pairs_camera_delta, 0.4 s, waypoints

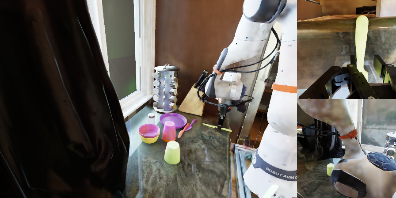R 454 171 914, 0 92 39, -51 34 -79, 36. Camera 534, 0 -92 -39

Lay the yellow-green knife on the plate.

position x=+2 y=+12 z=+8 rotation rx=-0.3 ry=+0.0 rz=-0.3
